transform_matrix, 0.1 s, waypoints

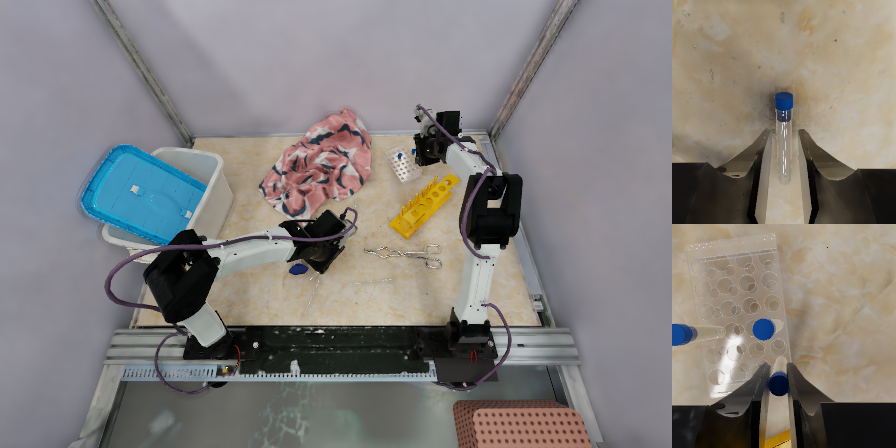R 571 -278 73, 66 22 -72, 31 -95 0, 11. L 220 39 28, 26 -27 -93, -71 -70 0, 20. Camera -107 -23 859, 48 3 -87, 0 -100 -3
right matrix: 0.682 0.309 0.662 0.571 0.222 -0.951 0.215 -0.278 0.696 0.001 -0.718 0.073; gripper: 0.011
left matrix: 0.651 -0.712 0.261 0.220 -0.659 -0.702 -0.271 0.039 0.376 0.004 -0.927 0.028; gripper: 0.020

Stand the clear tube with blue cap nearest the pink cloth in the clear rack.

right matrix: 0.672 0.318 0.668 0.572 0.228 -0.948 0.221 -0.275 0.704 0.004 -0.710 0.074; gripper: 0.026
left matrix: 0.664 -0.706 0.246 0.214 -0.663 -0.708 -0.243 0.047 0.345 -0.002 -0.938 0.013
